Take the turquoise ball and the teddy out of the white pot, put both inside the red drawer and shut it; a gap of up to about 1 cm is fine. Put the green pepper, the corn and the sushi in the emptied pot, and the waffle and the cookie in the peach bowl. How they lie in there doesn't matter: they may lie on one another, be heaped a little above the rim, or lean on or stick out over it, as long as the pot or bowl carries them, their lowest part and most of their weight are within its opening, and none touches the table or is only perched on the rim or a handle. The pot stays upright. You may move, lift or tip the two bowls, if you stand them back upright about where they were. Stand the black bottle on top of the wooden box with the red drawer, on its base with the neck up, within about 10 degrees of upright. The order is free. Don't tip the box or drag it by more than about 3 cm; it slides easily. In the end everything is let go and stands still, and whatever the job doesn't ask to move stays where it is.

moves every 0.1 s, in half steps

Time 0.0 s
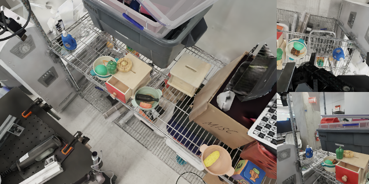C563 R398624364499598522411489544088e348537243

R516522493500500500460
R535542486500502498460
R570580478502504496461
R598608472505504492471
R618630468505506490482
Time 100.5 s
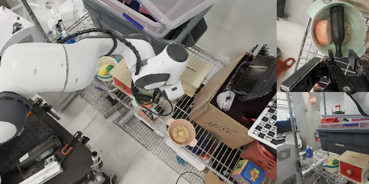C563 R517704344488599506534498594033e421597294

R513568513506504498500
R515566515504502496500
R511566515504502494500
R513548517504502494500
R517532517504502494500
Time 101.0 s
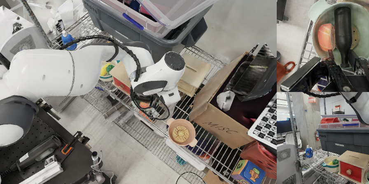C563 R516712343487599507534498594033e422600294

R517524513504502494500
R517520513504502494500
R517520513504502494500
R517520513504502494500
R515518513504502496468
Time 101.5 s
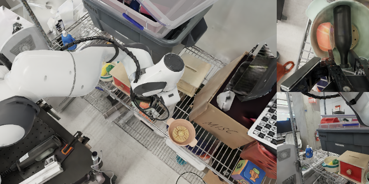C563 R516714344488599507535497594031e423601294

R513510511504500496468
R511502509502500498471
R508498503500500498480
R506500498500498498482
R502500496500498500482
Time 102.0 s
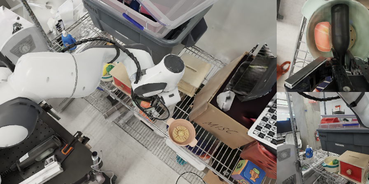C563 R518715345489599509535495593019e423603294

R500500498500498500482
hold
hold
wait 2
R492472495
R485444491
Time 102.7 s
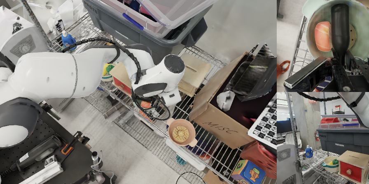C563 R518715345490599509534495594019e423603294

R484428493
R480418493
R475434490
R469458488498502506490
R473476488497500508490
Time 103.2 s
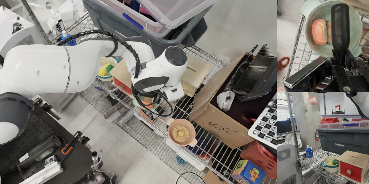C563 R520705346492599510534493594019e422598294

R478488493497500508490
R480490493497500508490
R482490493498500506490
R484488495498500506490
R484488495498500506490
R484488495498500506490
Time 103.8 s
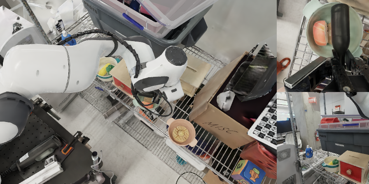C563 R519705346491599510534494594019e421597294

R486488495
R488488495
R492488495
R496492496
R498496496
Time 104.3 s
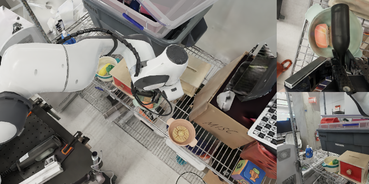C563 R518704346489599510534495594019e421597294

R498500494
R498502494
R498502494
R498502496
R498502498
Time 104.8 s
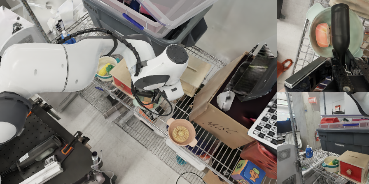C563 R518704345489599509534495594019e421596294

hold
hold
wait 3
R502476496499502492490
R507454490495502484490
R511416493488502467490
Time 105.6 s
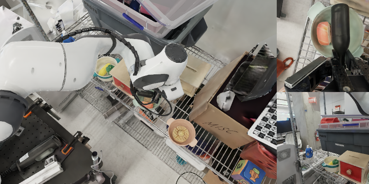C563 R519701344493599507535495594019e419592295

R510386497481500455490
R493374514476502442490
R476372529474502434490
R455392543472502432490
R443412550474502430490
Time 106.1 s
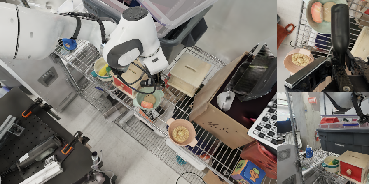C563 R519679350530595491534498594019e401576303

R438434558474500432490
R442446562476500432490
R441452570476498430490
R445452579477498426490
R452460597475496424490
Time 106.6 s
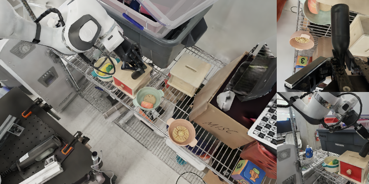C563 R503671361563573474537501593019e373575318

R458464618475494424490
R468484616478494432490
R475498607480494443490
R498510586485494457490
R516516569490494469490
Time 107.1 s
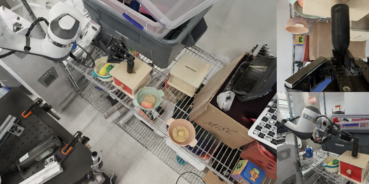C563 R493674373581548467537501593018e354593330

R521514549493494480490
R516510537495494486490
R510498537499494490490
R504498538498494494490
R502498538500494494490
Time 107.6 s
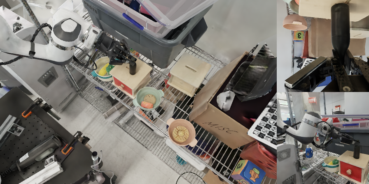C563 R495677373584543466537501593018e353600332

R501498540498494494490
R501498540498494496490
R501498540498492496490
R500498536500494496524
R500498528500496496524
R501498518500498498524
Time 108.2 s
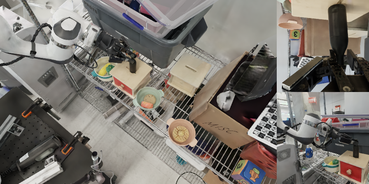C563 R495677378586540468534501594032e353602332

R502498506500500500515
R502494498502500500505
R502492494
R502494494
R500498496
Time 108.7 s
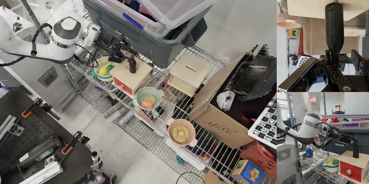C563 R496676379586540469534500594042e353604332

R498502496
R496502498
R496502498
R498502498
R498502498
R498502498
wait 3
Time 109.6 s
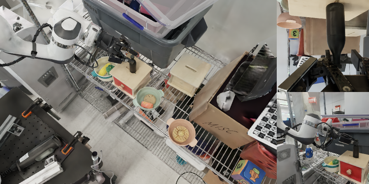C563 R496677378586540469534500594042e353603332

hold
hold
hold
hold
hold
